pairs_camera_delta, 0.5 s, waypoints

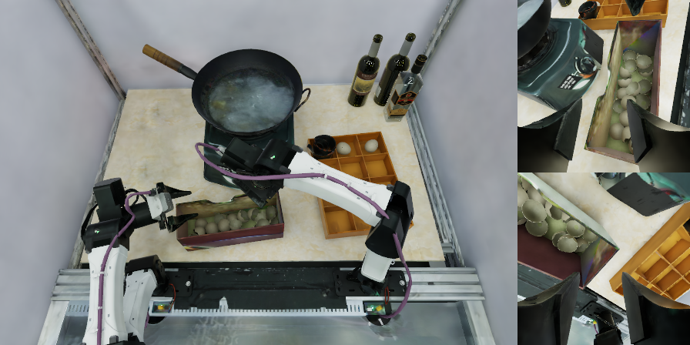R 24 46 842, -8 11 99, 67 -73 13, 51. L -181 82 828, 90 -26 35, 35 90 -24, 57. Camera 959, -4 -48 -88

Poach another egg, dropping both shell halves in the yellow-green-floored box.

R: position x=+64 y=-23 z=+31 rotation rx=-2.4 ry=+7.4 rz=+16.5 grip=-1 | L: position x=+18 y=-62 z=-13 rotation rx=+4.6 ry=+4.1 rz=+2.4 grip=+1
